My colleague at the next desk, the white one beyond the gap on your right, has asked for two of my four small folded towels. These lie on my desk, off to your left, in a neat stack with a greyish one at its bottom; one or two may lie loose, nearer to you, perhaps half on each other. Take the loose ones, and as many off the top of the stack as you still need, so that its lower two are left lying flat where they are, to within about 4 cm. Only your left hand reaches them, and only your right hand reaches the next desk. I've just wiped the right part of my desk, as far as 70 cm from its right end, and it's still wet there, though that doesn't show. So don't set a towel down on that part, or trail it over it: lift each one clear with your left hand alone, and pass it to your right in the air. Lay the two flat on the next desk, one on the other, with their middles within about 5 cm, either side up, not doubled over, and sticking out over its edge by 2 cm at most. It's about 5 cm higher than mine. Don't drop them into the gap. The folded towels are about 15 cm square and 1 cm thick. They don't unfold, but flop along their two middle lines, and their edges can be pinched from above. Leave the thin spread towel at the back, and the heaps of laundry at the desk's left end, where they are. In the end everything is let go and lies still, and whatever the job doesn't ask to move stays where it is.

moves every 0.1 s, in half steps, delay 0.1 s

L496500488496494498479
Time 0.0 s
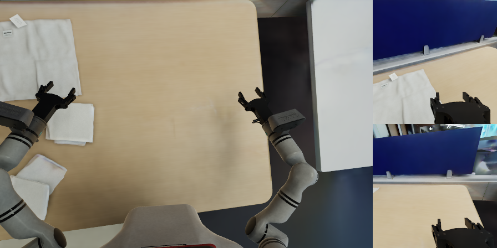C582 R578678284476556579596504526064e572642174 L419679285522559578596503471065e426642174

L489502478494488496480
L478506451486478492487
L468508429480468489500e494494452
L461508419476464489500e486492448
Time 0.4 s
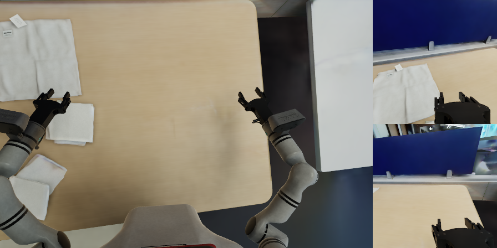C582 R578678284476556579596504526064e572642174 L416679276514565575599494487045e428642170

L455510415474464491500
L457508415476464491500
L461508415476462489500e487490470
L463508415476462487500e471486471
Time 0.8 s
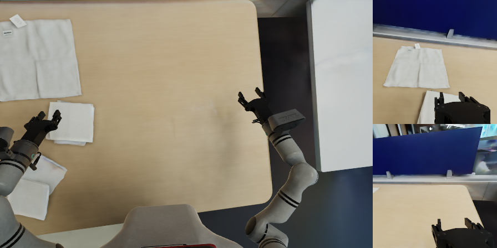C582 R578678284476556579596504526064e572642174 L408680259501577564597484518045e426640164

L459506413474464489500
L457506415474462489500
L461504417476462489500
L463504419476464489500e462484491
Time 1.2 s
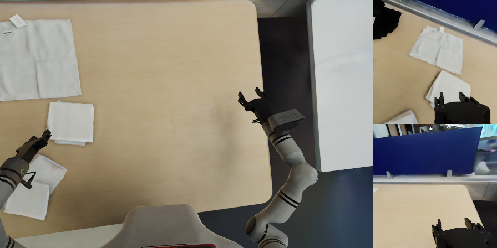C582 R578678284476556579596504526064e572642174 L400682241493588548586481547045e421638161

L461504419476464489500e456480493
L459502415476464489500
L461502415476462487500
L465504419476464487500
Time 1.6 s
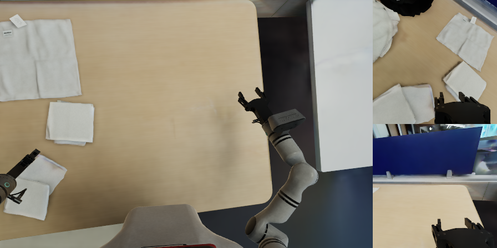C582 R578678284476556579596504526064e572642174 L393683223491595529566484573045e414635160

L465502421476464487500
L465502421476464487500e456470487
L465502421476464489500e453464480
L468500429480472491500
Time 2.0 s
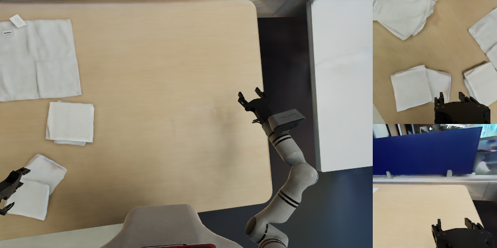C582 R578678284476556579596504526064e572642174 L386684206496599509542493590045e408631159

L474500445484476491500
L483500465490482494500
L489500478494490498500e477472479
L496500490e481474479
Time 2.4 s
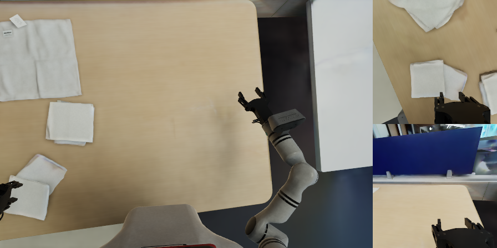C582 R578678284476556579596504526064e572642174 L383684199500600501530499595045e403627157

L494498494
hold
hold
hold
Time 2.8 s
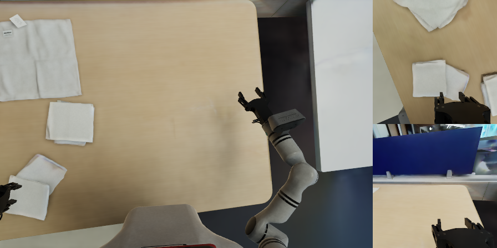C582 R578678284476556579596504526064e572642174 L382684198500600500530500595045e402625155

L498516500
L498532498
L498554496
L496568498500498498500e518510487
L496566498e516508491
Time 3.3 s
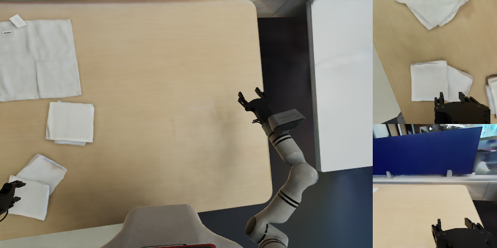C582 R578678284476556579596504526064e572642174 L381694198500600500529500596045e405627154

L494558496500496500500
L498540498
L502526498
L500512500
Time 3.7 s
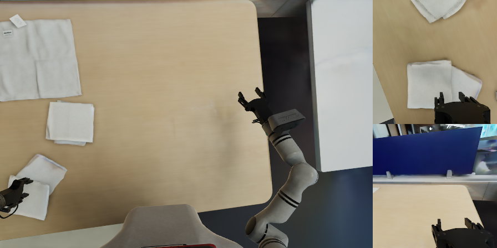C582 R578678284476556579596504526064e572642174 L380703197500600500528500596045e407628153

L500504500
hold
hold
L500508500
L502514502
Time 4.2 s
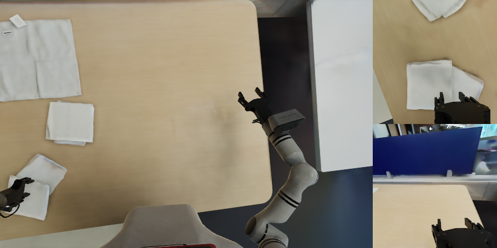C582 R578678284476556579596504526064e572642174 L380704197500600500528500596045e408629153

L506522502
L506526502
L506520502
L504516502
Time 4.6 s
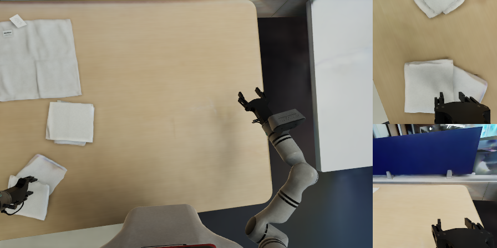C582 R578678284476556579596504526064e572642174 L381708197500600500528500596045e409630154

L502514502
L502510502
L502510502
L502512502
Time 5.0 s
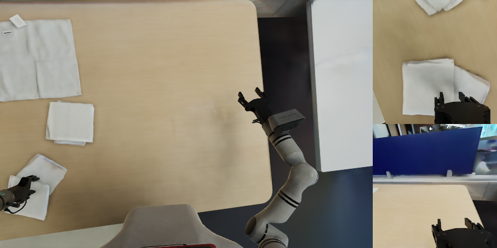C582 R578678284476556579596504526064e572642174 L381710197500600500528500596045e410630154

L502514500
L500514502
L502508502
hold
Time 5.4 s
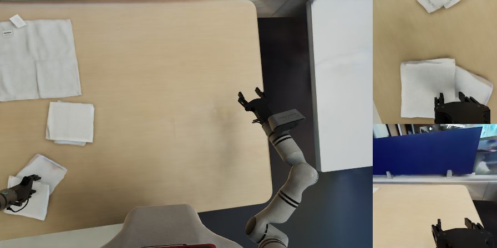C582 R578678284476556579596504526064e572642174 L381712197500600500528500596045e410631154

hold
hold
L500502500500500500460
L500502500500500500460
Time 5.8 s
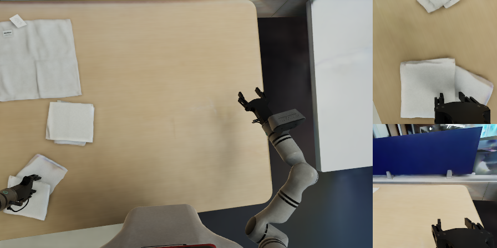C582 R578678284476556579596504526064e572642174 L381713197500600500528500596033e411631154

L502502502500500500467
L502500500500500500486
L500500500500500500491
L498500498500500500491
